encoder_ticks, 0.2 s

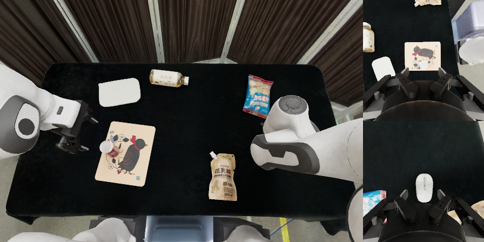R joints -17 7 3 -155 -30 158 78, 378 -348 58, -6 -18 -98, -95 31 1, 85. L joints -10 -33 27 -158 2 123 63, 330 304 237, -3 -23 -97, -99 11 0, 85. Camera 150 -4 853, 37 2 -93, 5 -100 0
1859,2124,2080,286,1703,3841,2937,85,1939,1671,2351,251,2069,3448,2766,85

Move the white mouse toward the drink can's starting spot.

1860,2124,2080,286,1703,3841,2938,85,1933,1668,2364,256,2058,3437,2780,85
